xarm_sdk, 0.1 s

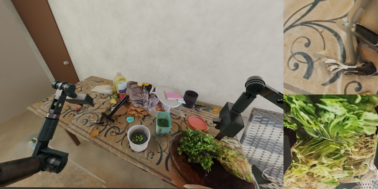R 409 -427 219, 1 0 -100, 86 -51 0, 66. L 653 407 184, 47 -3 -88, -7 -100 0, 80. Base. Camera 100 -2 685, 81 -1 -58, 0 -100 2
right.set_servo_cartesian([409.4, -427.3, 219.4, 179.8, -0.2, 59.1])
right.set_gripper_position(700)
left.set_servo_cartesian([653.3, 406.9, 183.7, 179.9, -28.2, -4.0])
left.set_gripper_position(850)
base.move(0.0, 0.0, 0.0)

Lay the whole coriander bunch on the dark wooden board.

finish()
